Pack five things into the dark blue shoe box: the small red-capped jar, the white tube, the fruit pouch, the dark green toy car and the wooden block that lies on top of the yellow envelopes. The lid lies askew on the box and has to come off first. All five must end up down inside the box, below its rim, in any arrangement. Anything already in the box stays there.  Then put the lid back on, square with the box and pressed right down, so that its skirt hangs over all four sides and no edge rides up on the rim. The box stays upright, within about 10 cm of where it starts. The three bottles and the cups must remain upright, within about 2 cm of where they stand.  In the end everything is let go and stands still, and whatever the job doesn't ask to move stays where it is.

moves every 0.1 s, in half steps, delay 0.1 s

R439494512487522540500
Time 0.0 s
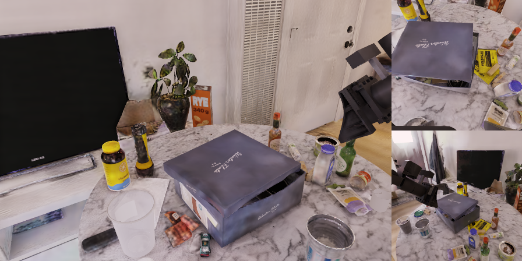C527 R580577382456571554575497566074

R380486523472544580500
R366502527456564612500
R374532520442568626500
R399560513435564623500
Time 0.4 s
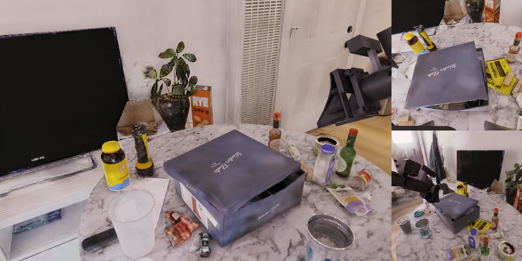C527 R567573386444557560583530548074

R411546515439562619500
R408526518446560618500
R406526518450558613500
R404556508450550597500
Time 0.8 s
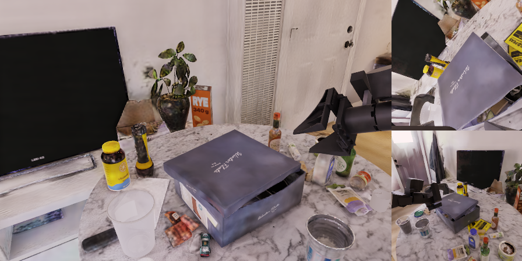C527 R554582387436542564561578509074

R407578500450544581500
R419590494461532557500
R432594490469524540500
R461592495481516525500
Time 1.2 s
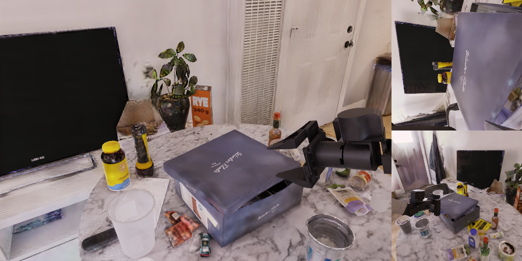C527 R538594385434536566532593482074

R479592497487512512500
R500598498488508500500
R509606495489506489500
R515586492491504489500
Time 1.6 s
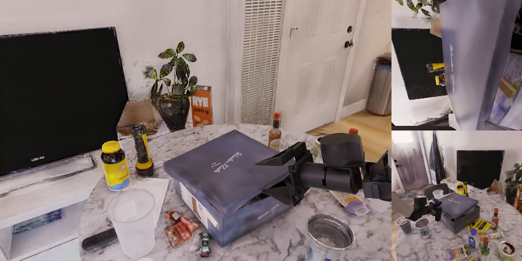C527 R532605386434535567524594475074

R517568490491502489500
R517548488493502493500
R515542490493502493500
R517544488493502493500
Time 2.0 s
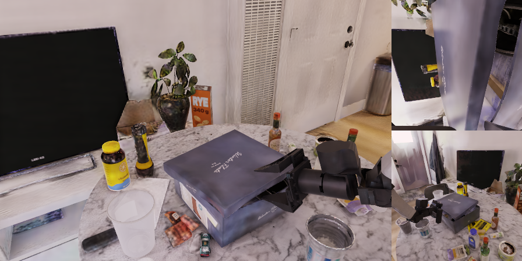C527 R532609386435536567525593474074

R517548488493502491500
R517546488493502491500
R511532491495500493500
R503512496
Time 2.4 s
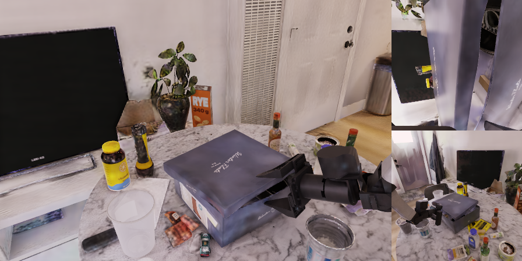C527 R534614385437540567528592471074

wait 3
R493504507
R486508514
R478508521500500500494
R472498530500500502494
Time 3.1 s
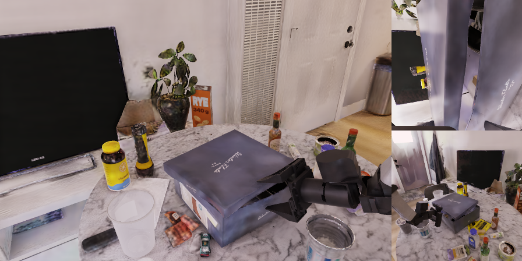C527 R534618384438543566530590470072

R474480530503500506500
R480480521503500506500
R490486513
R491490511
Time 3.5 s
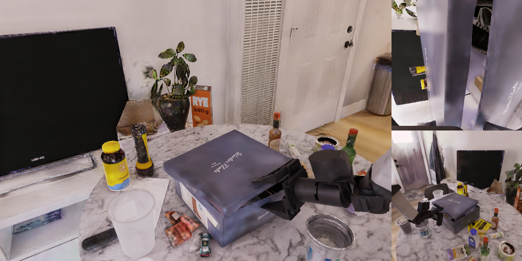C527 R532618386437541566529591470069

R491490511
R491490511
R493492511
R497494508
R501500504
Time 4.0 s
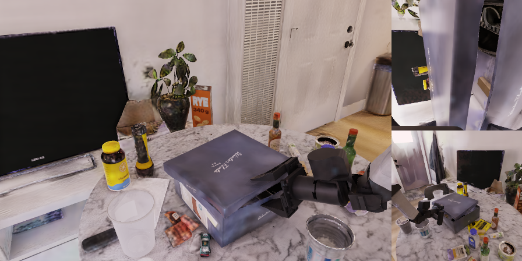C527 R531616388437540567528592471068

R500504500
R500506498
R500504498
R500504498
hold
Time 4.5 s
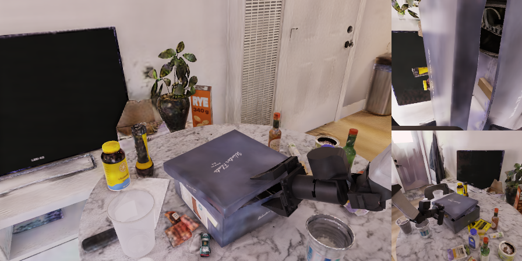C527 R531616388437540567528591471068

hold
R500500500500500500460
R500500500500500500460
R500500500500500500460
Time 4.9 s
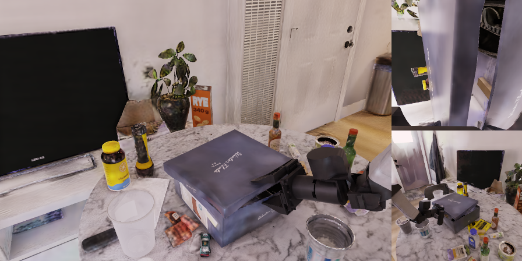C527 R531617388437541566528591470045

R500498500502500500466
R502500500502500500467
R502500500502500500467
R502500500502500500467
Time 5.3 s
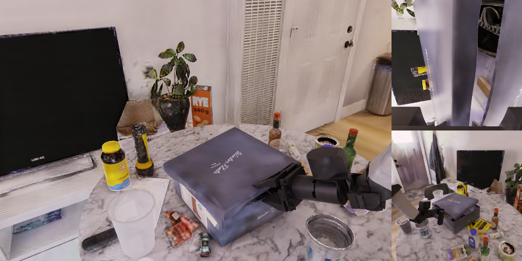C527 R531617388437541566528591470034

hold
R495448507521500522490
R490398513542500541490
R494398513546502545490
R499412510544502541470
R505454522527508523474
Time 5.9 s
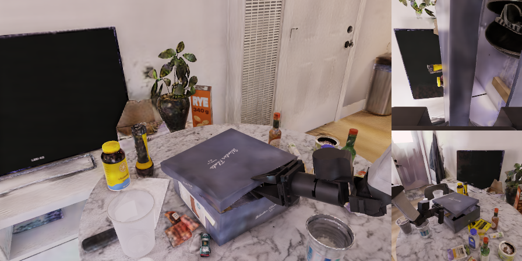C527 R528609389432525569517597482025

R507490535515512508478
R497492573504520499478
R484488609498528496478
R474478630493534495490
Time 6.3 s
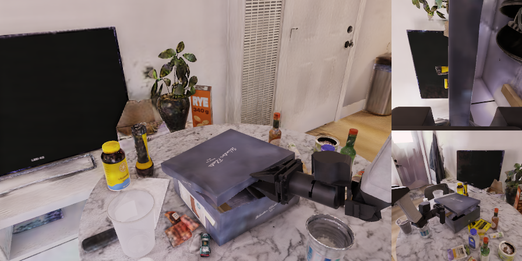C527 R527609394434518573514598488022

R472480629491534495490
R472498616485530492490
R476516610478528489490
R481536603472526485490
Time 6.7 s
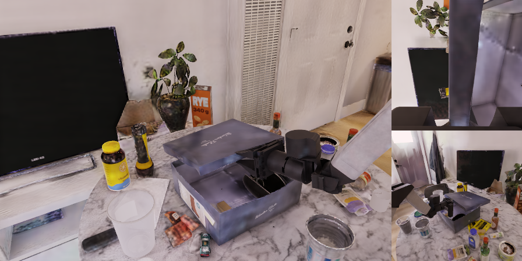C527 R521605415445521581513598484022

R484546597470524486490
R487556588466524484490
R489564584463524482490
R480532593475520491490
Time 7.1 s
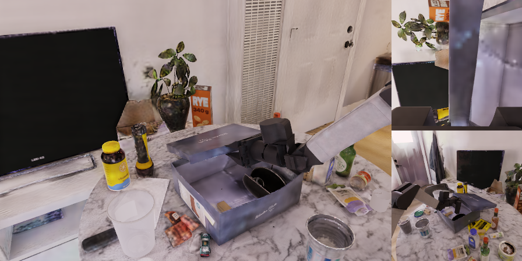C527 R516609431454533583516594471022

R471504603486518500490
R483496571492514503490
R495490537496512502490
R505494507496508501490
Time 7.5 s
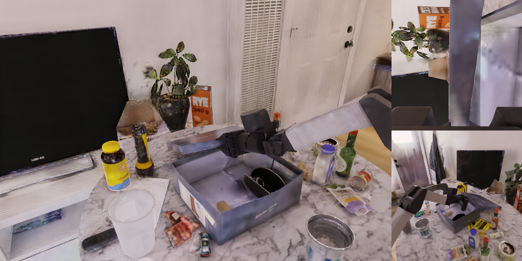C527 R511611446461540583515592463022

R502492502498506502490
R499484504501506504490
R495478505503504506490
R497478506505504505490
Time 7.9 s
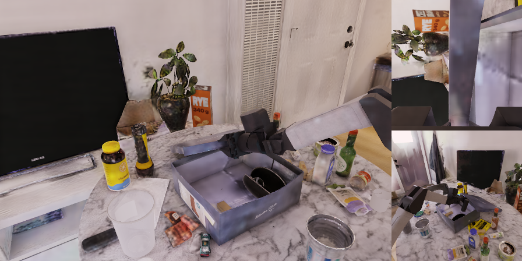C527 R513613446463543582516590460022

R495480505505502505490
R496486502
R496488501
R494488501
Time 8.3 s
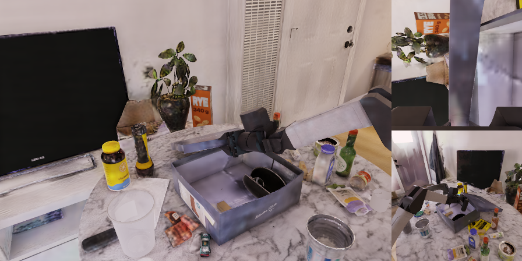C527 R513612447464542583514591460022

R494488501
R494488501
R496490499
R496492499
R498494498
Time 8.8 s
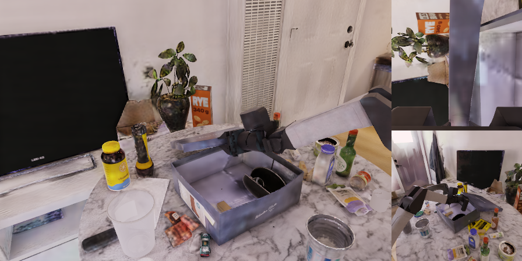C527 R513611447463541584513591461022

R498498498
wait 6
R501516496491500495490
R503530494483500492490
R501536494479500491490
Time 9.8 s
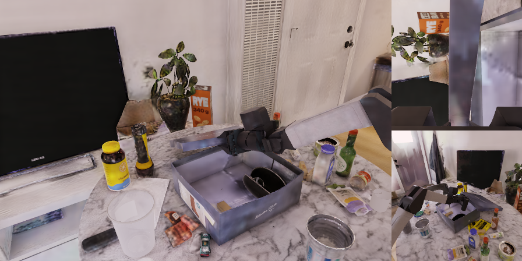C527 R512611447463541584513591461022

R501542494477500491490
R501554492474498489490
R505568489472498487490
R507576489470498486490
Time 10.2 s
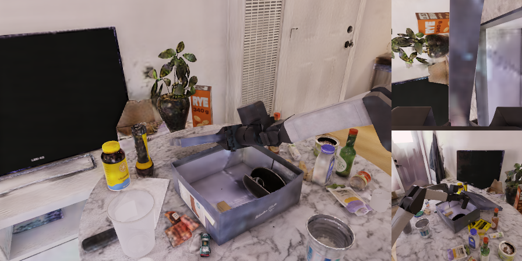C527 R511608448464544582513590458022

R509578489470498486490
R505562495476498489490
R504546501481498492490
R506540503485498494490
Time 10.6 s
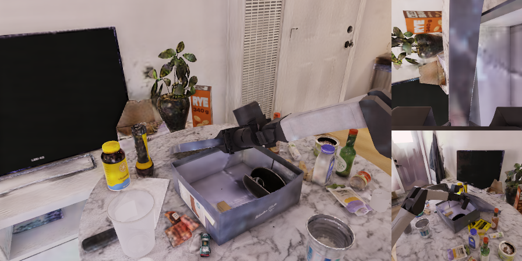C527 R510612448465550579515586452022

R510542499485498494490
R511546495485500494490
R511548495487500492490
R511546495487500494539
